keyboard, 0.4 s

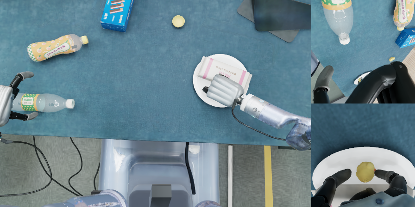R 212 834 203, 10 96 26, -93 0 38, 41, tips 6 93 121, -4 126 143, -12 77 84, -30 81 77, -49 79 77. L -371 668 153, 56 75 35, 0 -42 91, 101, tips 7 63 137, 13 155 141, 24 86 75, 39 85 65, 53 88 52. Camera 849, -1 98 19, 100 1 0

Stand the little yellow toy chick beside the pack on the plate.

R> a2 r55 s10 z14 thumb 0 -1 1 index 0 2 0
